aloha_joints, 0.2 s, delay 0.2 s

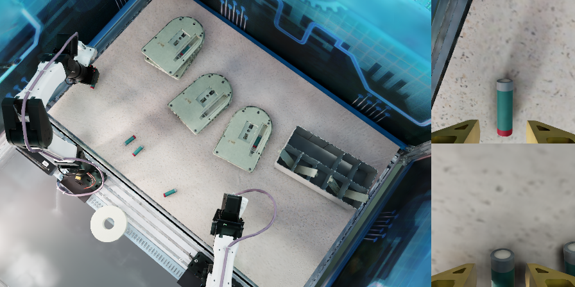R joints 27 70 31 -44 3 14, 172 -224 19, 13 2 -99, 24 -97 1, 26. L joints 36 92 57 -41 3 12, 268 488 61, 23 11 -97, 40 -92 -1, 26. Camera 138 -195 1281, 17 13 -98, 62 -79 0
[0.623, 1.610, 1.003, -0.716, 0.048, 0.209, 0.28, 0.474, 1.226, 0.544, -0.762, 0.047, 0.237, 0.28]

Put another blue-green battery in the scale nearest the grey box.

[0.623, 1.604, 0.985, -0.709, 0.049, 0.212, 0.29, 0.460, 1.246, 0.543, -0.716, 0.048, 0.214, 0.29]
